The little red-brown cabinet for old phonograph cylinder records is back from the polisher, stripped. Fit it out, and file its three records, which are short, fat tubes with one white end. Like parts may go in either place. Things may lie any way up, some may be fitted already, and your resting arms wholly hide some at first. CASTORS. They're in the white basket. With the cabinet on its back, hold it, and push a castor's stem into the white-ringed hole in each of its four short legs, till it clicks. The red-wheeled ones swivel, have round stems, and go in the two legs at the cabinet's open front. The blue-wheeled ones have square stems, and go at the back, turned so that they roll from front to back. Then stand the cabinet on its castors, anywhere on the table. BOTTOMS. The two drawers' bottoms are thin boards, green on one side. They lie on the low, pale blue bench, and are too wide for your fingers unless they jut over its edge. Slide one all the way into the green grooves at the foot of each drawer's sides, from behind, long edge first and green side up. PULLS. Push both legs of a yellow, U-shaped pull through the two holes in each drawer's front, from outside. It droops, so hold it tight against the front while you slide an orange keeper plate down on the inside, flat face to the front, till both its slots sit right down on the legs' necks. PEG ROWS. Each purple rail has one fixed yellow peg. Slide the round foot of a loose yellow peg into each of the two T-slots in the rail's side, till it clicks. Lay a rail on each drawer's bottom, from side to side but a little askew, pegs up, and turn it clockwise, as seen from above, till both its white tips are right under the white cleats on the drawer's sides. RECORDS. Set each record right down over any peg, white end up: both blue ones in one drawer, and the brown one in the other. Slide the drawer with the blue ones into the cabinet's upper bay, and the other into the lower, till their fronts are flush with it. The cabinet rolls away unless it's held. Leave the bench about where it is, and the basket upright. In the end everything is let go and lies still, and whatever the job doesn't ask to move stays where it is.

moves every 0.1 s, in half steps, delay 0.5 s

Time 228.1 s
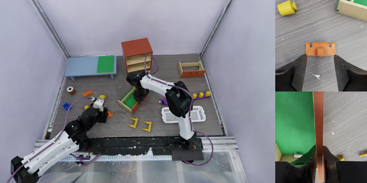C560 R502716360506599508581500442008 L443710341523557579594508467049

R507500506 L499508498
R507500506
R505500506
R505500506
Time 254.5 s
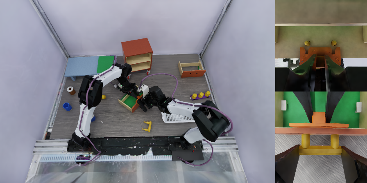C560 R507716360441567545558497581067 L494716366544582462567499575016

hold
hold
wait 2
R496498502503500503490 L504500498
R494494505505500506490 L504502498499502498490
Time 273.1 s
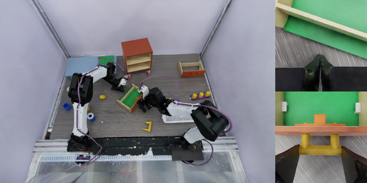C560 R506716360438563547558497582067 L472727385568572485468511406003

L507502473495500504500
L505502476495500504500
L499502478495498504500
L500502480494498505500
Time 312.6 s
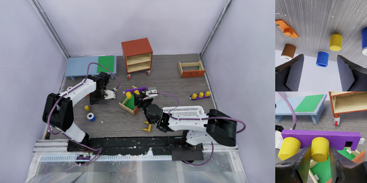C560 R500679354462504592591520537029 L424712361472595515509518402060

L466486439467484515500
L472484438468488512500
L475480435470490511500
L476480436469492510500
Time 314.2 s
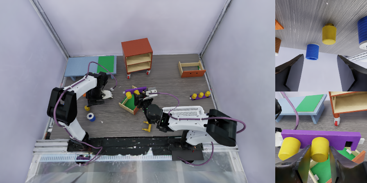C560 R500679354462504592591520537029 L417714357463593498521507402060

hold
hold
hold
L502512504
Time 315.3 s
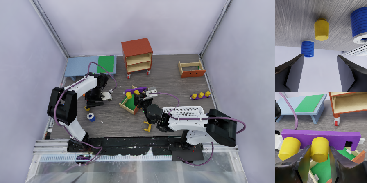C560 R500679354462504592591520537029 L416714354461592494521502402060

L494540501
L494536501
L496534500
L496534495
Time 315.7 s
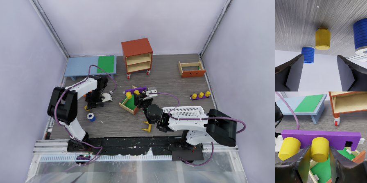C560 R500679354462504592591520537029 L416719354462592495522504402060

L495534494495502502500
L494534492495502502500
L494532492495502502500
L494526492
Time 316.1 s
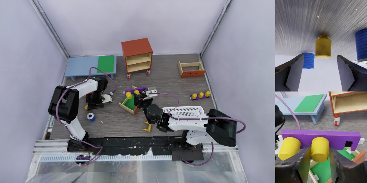C560 R500679354462504592591520537029 L415723355462592496522504402060

L495520494
L495516494
L495516494
L495516494
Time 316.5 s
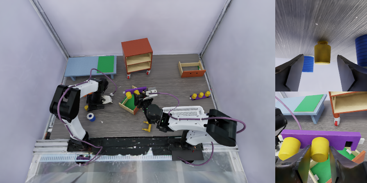C560 R500679354462504592591520537029 L415726354462592495522503402060

L495516494
L495514494
L497508497
hold
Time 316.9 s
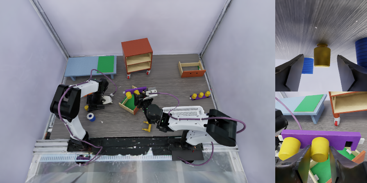C560 R500679354462504592591520537029 L415727354462592494522503402060

hold
hold
hold
hold
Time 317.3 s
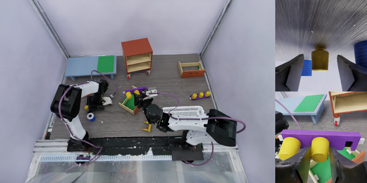C560 R500679354462504592591520537029 L415729353461592493521502402060

L497498499498500501460
L497498499498500501460
L498498501498500501460
L500498500498500501471
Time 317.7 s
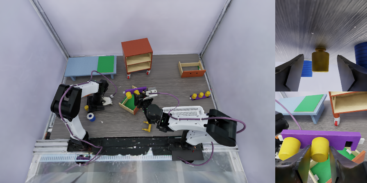C560 R500679354462504592591520537029 L415729353462592494521502402060

L500498500500500500472
L500498500500500500472
R496508500501494482490 L499470492496500502490
R493514499502488466490 L498442486494498501490
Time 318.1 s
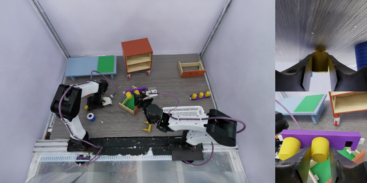C560 R500679354462504592591520537029 L414729353462592494521502402029

R492520497503484453490 L504418479493494499490
R489516496503482448490 L510398482498490495490
R485500496505480447490 L528394489507480486490
R481484497507478448490 L544398491512468477490
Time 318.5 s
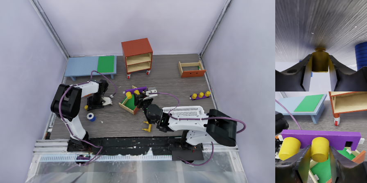C560 R500679354462504592591520537029 L414729353461592493521502402029

R482476499509478448490 L557406494516460473490
R486474498509478448490 L566408494518456468490
R488476497509478448490 L566408496520456467490
R488476497508476446490 L569406497522456466490
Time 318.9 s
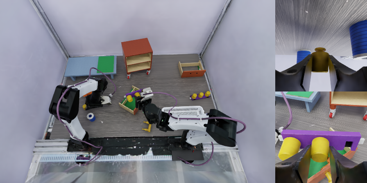C560 R500685353458515590591499542029 L414720352461591489522498402029

R488476497508476446490 L570404499522456466490
R486478498508476446490 L570404499522456466490
R486482498508476446490 L571404501522456466490
R486490498508476444490 L570404499521458464490
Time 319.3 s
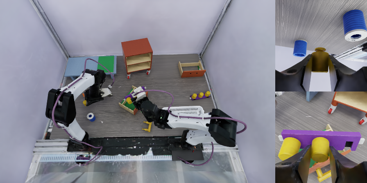C560 R497684354455525586582474551029 L420707354471595492537503407029

R488490499507476442490 L572402500523458463490
R490488498508478444490 L572400500523460463490
R490484498509478443490 L574400504525460462490
R490484498509478443490 L575400506527460462490
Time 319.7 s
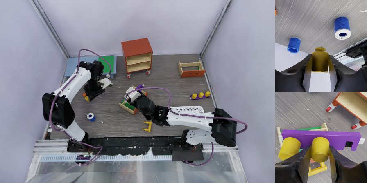C560 R495681353453534581567453558029 L426695357484599498555507417029

R487484495509476443490 L577408509527458462490
R486484493508476444490 L577412511525456462490
R488482492508476446490 L580420512524456461490
R489482494508478446490 L581426514521456460490
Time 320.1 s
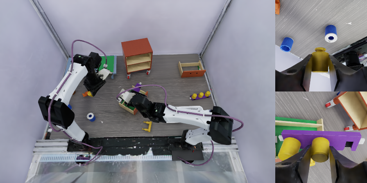C560 R493681354456545578545436563029 L433682360496600507570508429029

R490482493509478448490 L580440517519454460490
R491482495509478448490 L582444520519454460490
R494480496511480447490 L586450529521454460490
R495478498511482447490 L589450537524454456490
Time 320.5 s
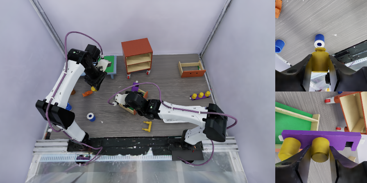C560 R490681354462555574518425564029 L440670363506598519583506445029

R496476500513482446490 L589452541526454455490
R497476499514482443490 L590454543526452455490
R500476500514482443490 L588458539524452456490
R502474499514482443490 L585462536522452457490
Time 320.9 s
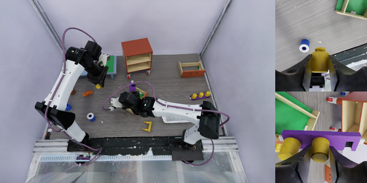C560 R487681354468563571491424564029 L447665363512596525593498463029

R502474499514482443490 L580466532521454460490
R502474499516482442490 L578464531521454460490
R502472499516482442490 L577464529521454460490
R503474501516482442490 L574462528521456460490
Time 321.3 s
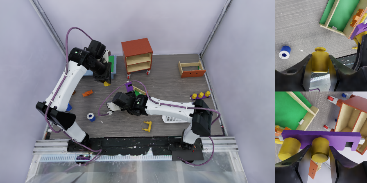C560 R484681354477568569466428560029 L456663367518593533598487483029

R503472501516480442490 L574464528521458460490
R503470503516482444490 L571464525520460462490
R507470501515486456490 L558462522520470467490
R503470501514490467490 L536466517518478472490
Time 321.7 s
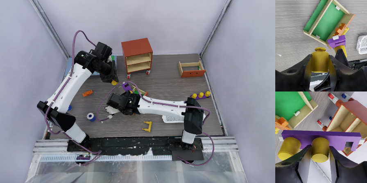C560 R482681353487571569443437554029 L465664369520590539597476503029

R502472499513492476490 L518472511516486477490
R496470500514496483490 L510476507516492482490
R494472501514496487490 L511474504517494484490
R494474501512498488490 L511472506517496484490
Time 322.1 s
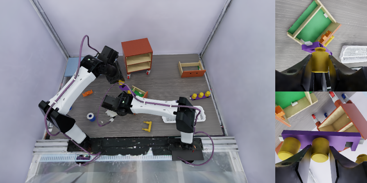C560 R479682353497571570425452546029 L472665370521587545592467520029

R496474500513498490490 L510474507517496484490
R494472501513498490490 L510476508517498484490
R496472500511498491490 L510474508517498484490
R497472499511498491490 L512468512517498484490
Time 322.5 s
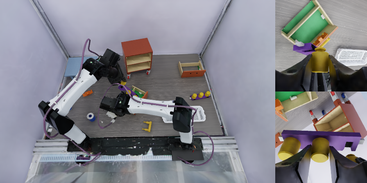C560 R478682353501571571419458542029 L473668370521586546590464525029

R502472499512498492490 L513462514517498484490
R504474498510500493490 L515460513517498484490
R504474498511500495490 L513462514515498484490
R504474498511500495490 L513462514515498484490
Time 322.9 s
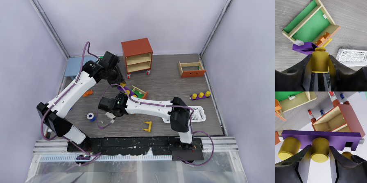C560 R477682353501570571418460541029 L472670369521586547590464526029

R502478499511500495490 L512464512515498484490
R503482501507500497490 L512466512514498487490
R503490503 L510474508510498489490
R503496503 L510486508506500493490
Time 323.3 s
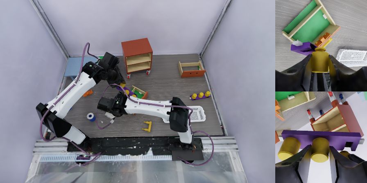C560 R476682353502570572417461540029 L472670369521586547589464526029

L509498505
L505504502
L502506499
L502506499
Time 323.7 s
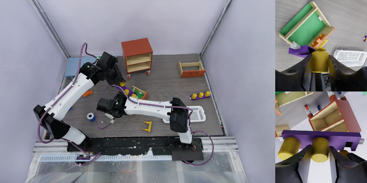C560 R476679353503567574416461538029 L473667369524582552588458525029

L501506497
L501506497
L499506498
L500506500
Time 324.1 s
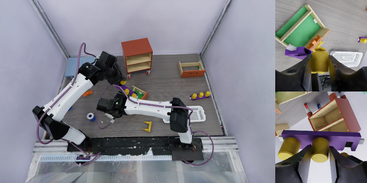C560 R477679353503566575416461538029 L474665370526580554586455524029

L499506498
L500506500
L500506500
L499506498
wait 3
L497502497
L494502496
L492506493
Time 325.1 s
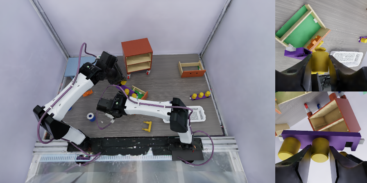C560 R477679353503566575416461538029 L474666370526580553586456524029

L487508491
L488502492
L491490495
L492486497
L492486497
L492486497
L492486497
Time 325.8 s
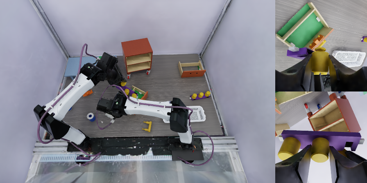C560 R477679353503566575416462538029 L473668370525582552587457525029

L494488496
L497490497
L500496500
hold
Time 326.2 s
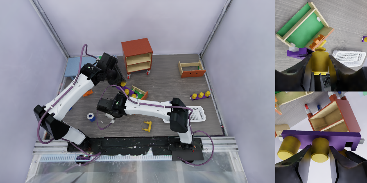C560 R477679353503567574416462538029 L473668370525582551587457525029

L502502504
L502502504
L502502504
L502502504
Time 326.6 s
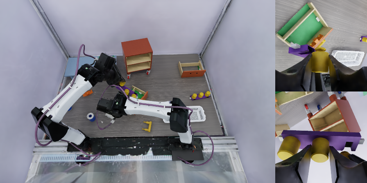C560 R477679353503567574416462538029 L472666369526581553586456525029

hold
hold
hold
hold
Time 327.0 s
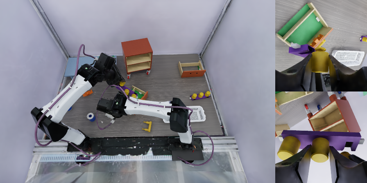C560 R477679353503567574416462538029 L472666369526581553587456524029

L503504503
L502506504
L501508502
L500510500
L500510500
L500506500
L500502500
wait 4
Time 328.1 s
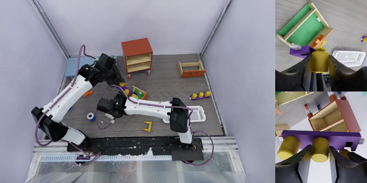C560 R477679353503567574416462538029 L472668369526581553587457524029

L497500497
L496500495
L493502494
L492502493
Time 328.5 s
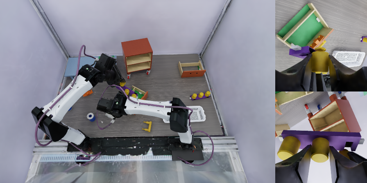C560 R477679353503567574416462538029 L472668369526581553586456524029

L490504492
L490506492
L489508490
L486510489
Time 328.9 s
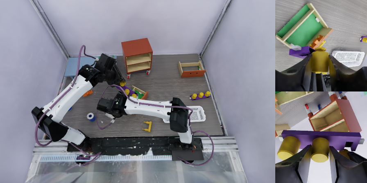C560 R477679353503567574416462538029 L473668369527580553586455524029

L483514488
L485514487496498506490
L486512489496498506490
L491506495
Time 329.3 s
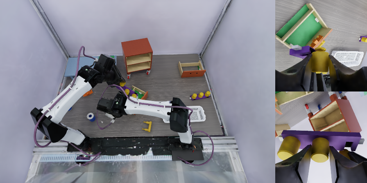C560 R477679353503567574416462538029 L472668369528579554586454523029

L491504495
L491502495
L492502497
L492502497
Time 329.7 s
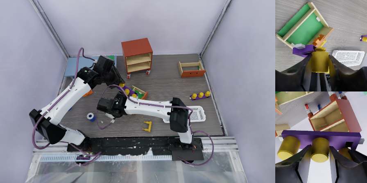C560 R477679353503567574416462538029 L471669368528580554586454523029

L492502497
L495500498
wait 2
L502496499
L503496501
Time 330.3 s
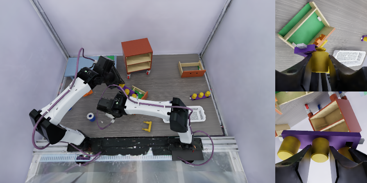C560 R477679353503567574416462538029 L471670368527580553586455524029

L503496501
L504494500
L504494500
L504498500497502499490
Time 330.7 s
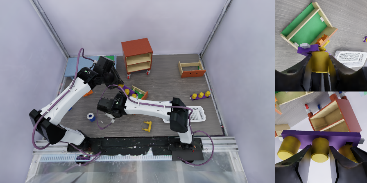C560 R477679353503567574416462538029 L470670367525581553587457525029

L503502501494500501490
L503502501
L503504503
L501510502
L500514500
R501502502 L497518497
L493522494
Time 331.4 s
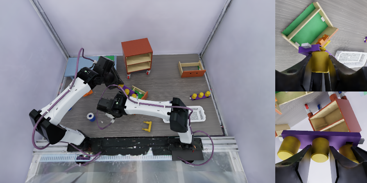C560 R477679353503567575416461538029 L469670367524581553587458526029

R502500504502502499490 L490524493
L490526492494502501490
L487532491490502502490
L488532488489502505490
L491530489489502505490
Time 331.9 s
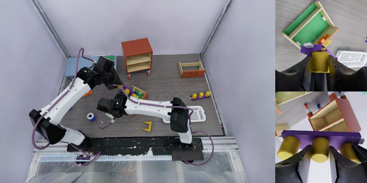C560 R477679353503566575416461538029 L469670367524582552587458526029

L491528491491502504490
L492528493491502504490
L494526492490502502490
L495524494490502502490
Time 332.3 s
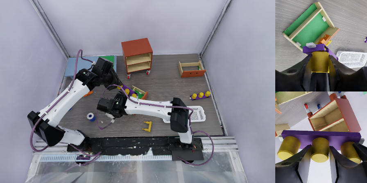C560 R477679353503566575416461538029 L468671366524581553586457526029

L495524494490502502490
L496522495493502503490
L496520495493502503490
L496520495494502505490
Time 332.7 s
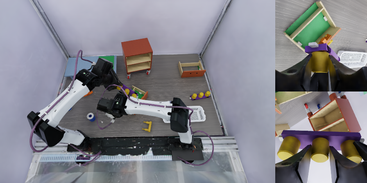C560 R477679353503566575416461538029 L468672366524581553587457526029

L494518496494500505490
L494516496495500504490
L494516496495500504490
L496514495495500504490
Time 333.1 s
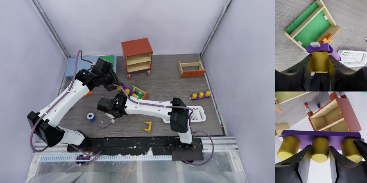C560 R477679353504566575416462538029 L468672366525582552586457526029

R498496501 L497510497
R498494501 L497508497
R498494501 L497508499
R498494501 L497508497
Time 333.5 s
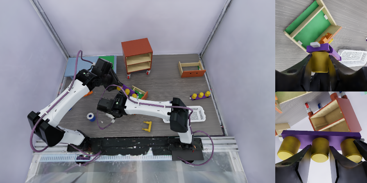C560 R477679353504566575416462538029 L468673366525582551586457526029

R498494501 L497506497
R498494501 L497506497
R498494501 L497504497
R498494501 L497504497
R498494501 L497504497
R498494501 L497502497
R498494501 L497502497
R498494501 L497502497
R498494501 L497502497
R498494501 L497502497
R499494503 L497502497
R497500499 L503502501
R498506495 L508504503502500499490
R498506496 L508504503502500499518
R498506496 L508502503502500499518
R498506496 L508502503502500499517
R505512491496498495490 L512486508506500495500
R506512493495498494490 L514482511510500493500
R506512493497498493490 L514482511510500493500
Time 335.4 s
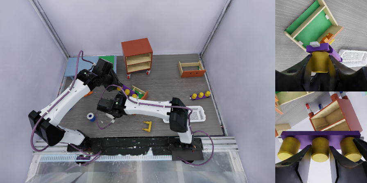C560 R477680353504567574416462539029 L468674366525583550587458526029

R506512493497498493490 L514482511510500493500
R506512493497498493490 L497470497505500496500
R506512493497496493490 L479456488504502498500
R506512493497496493490 L467440480
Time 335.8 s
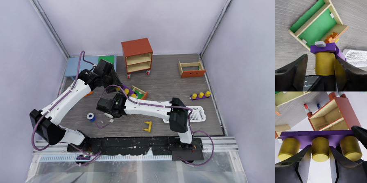C560 R476679353503565576418458539029 L467677365523585547588461528047

R506512495497498493490 L460424474505506498500
R512510501497500493490 L444426488507506497500
R518512505494502492490 L433432502511506495500
R522514505492504493490 L419454515511506500506
R528518503490506493490 L406474521510506507506
R531518501490508493490 L399488524510504513500
R526520504486516502490 L402498522509504516500
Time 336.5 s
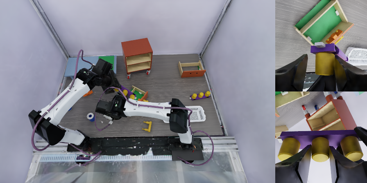C560 R474679351500565576417458536029 L464675363520587544589465528047

R503518497482518515490 L426500525510510508500
R492522493479520521490 L434498530511510506500
R482528490474522525490 L433500537512508503506
R479544488469524523490 L435504540511508504506
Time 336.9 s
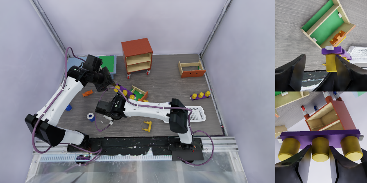C560 R476680352503565576416461537029 L453674365520588543590466528053

R479558488465524520490 L440506542510508502505
R476564487465522520490 L440506547512508501506
R476564485463522521490 L439506550514506502505
R471558485466520522490 L438504552516506502500
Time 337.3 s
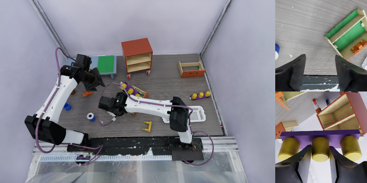C560 R482679355510567573421461548029 L437678367510591541593476530054

R467556486467520524490 L436504558517506503500
R467558486467520524490 L433504561517504503500
R466558487467520524490 L435504560517504503500
R464556488465520525490 L431502560518504505507
